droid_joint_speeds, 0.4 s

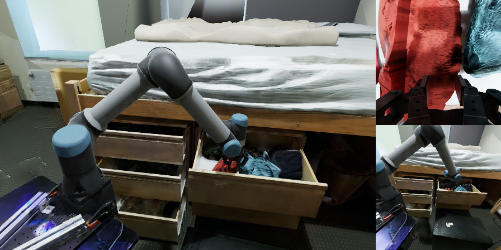R joints -227 -36 89 -142 -90 -68, 561 -407 674, -1 0 -100, 36 -93 0, 32. Camera -354 -686 1432, 75 46 -48, 52 -85 0

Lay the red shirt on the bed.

[0.01, 0.00, -0.01, 0.00, -0.01, 0.01, 1.00]
